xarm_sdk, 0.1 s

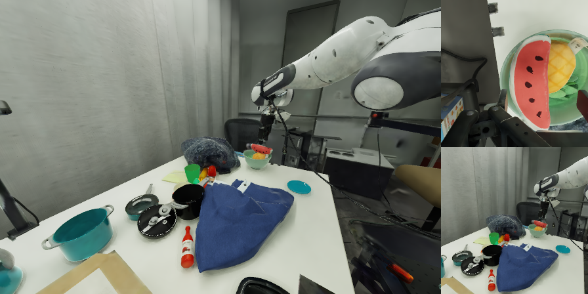R 640 -452 162, 10 -6 -99, 7 100 -6, 78. Camera 429 357 410, 50 -80 -33, -85 -53 -1
arm.set_servo_cartesian([640.1, -451.7, 161.8, -176.8, 5.8, 176.2])
arm.set_gripper_position(748)

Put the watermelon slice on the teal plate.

arm.set_servo_cartesian([646.5, -465.8, 123.3, -175.2, 7.0, 180.9])
arm.set_gripper_position(753)
